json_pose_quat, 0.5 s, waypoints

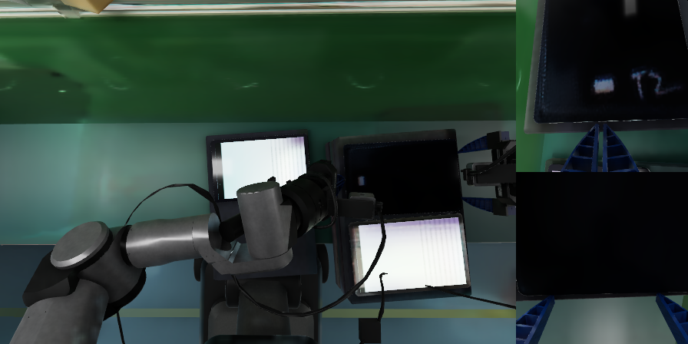R 315 -466 130, -1 14 -99, 100 4 -1, 100. L 303 -181 125, 24 -63 -74, -96 -4 -28, 4. Camera 300 -1 734, 4 1 -100, -1 -100 -1
{"right": {"position": [0.315, -0.466, 0.130], "rotation": [0.053, -0.692, -0.718, -0.047], "gripper": 0.100}, "left": {"position": [0.303, -0.181, 0.125], "rotation": [0.137, 0.640, -0.679, 0.333], "gripper": 0.004}}

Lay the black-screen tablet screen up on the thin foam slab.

{"right": {"position": [0.316, -0.454, 0.123], "rotation": [0.053, -0.689, -0.721, -0.054]}, "left": {"position": [0.301, -0.191, 0.123], "rotation": [0.139, 0.639, -0.677, 0.337], "gripper": 0.003}}
